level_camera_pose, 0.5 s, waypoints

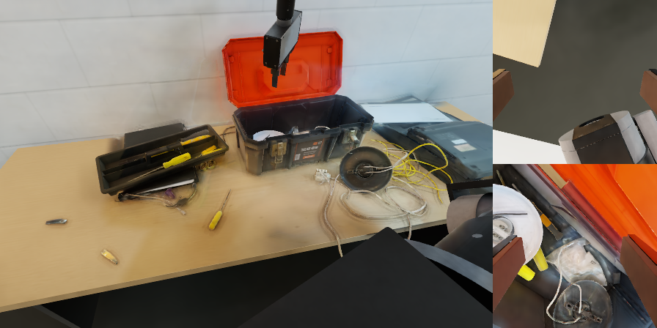R 101 289 721, 4 96 29, 47 -27 84, 54. L -612 261 75, -1 100 -1, 50 0 -86, 74. Base. Head -30 42. Camera 539, 0 67 74, 100 0 0
R525572430504596529547473584054 L347565269499600499550500414074 B500500500 E500500

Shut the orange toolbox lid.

R532555446494588546498454589054
